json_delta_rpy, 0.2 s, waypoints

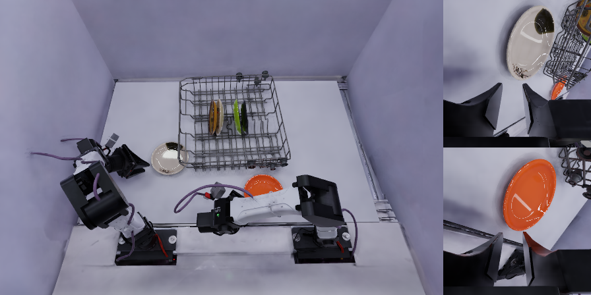R 91 -57 71, 59 -27 -76, 58 -52 63, 32. L 261 342 63, 52 -50 -69, 32 -64 70, 32. Camera -174 53 953, 50 -1 -87, -2 -100 0

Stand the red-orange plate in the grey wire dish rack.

{"right": {"position": {"x": -0.7, "y": 0.0, "z": -3.2}, "rotation": {"roll": -0.4, "pitch": 0.2, "yaw": 0.0}, "grip": 0.39}}
